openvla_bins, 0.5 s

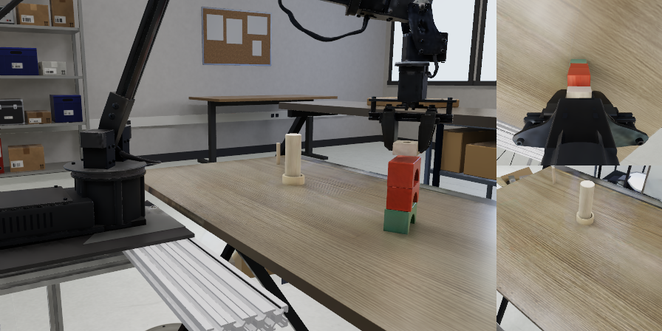R 200 -30 565, 0 98 18, 88 8 -47, 28. Camera 186, 0 -98 -19

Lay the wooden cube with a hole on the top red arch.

128 130 128 128 129 127 219
